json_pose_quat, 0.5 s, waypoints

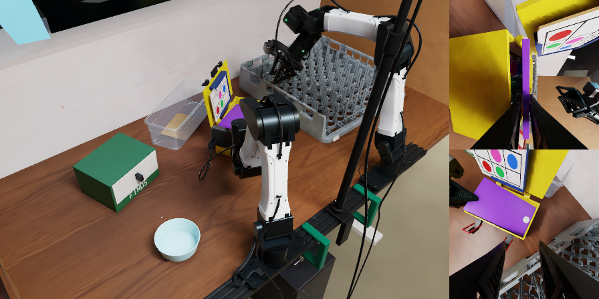R 423 -160 210, 33 47 -82, 83 -56 2, 47. L 372 35 113, 74 -63 -22, 12 -20 97, 11. Camera -356 698 881, 58 -48 -66, -63 -77 0
{"right": {"position": [0.423, -0.160, 0.210], "rotation": [0.135, -0.840, -0.451, -0.271], "gripper": 0.047}, "left": {"position": [0.372, 0.035, 0.113], "rotation": [0.556, 0.723, 0.300, 0.281], "gripper": 0.011}}

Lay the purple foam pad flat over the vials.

{"right": {"position": [0.424, -0.160, 0.211], "rotation": [0.133, -0.840, -0.452, -0.270]}, "left": {"position": [0.354, 0.049, 0.121], "gripper": 0.018}}
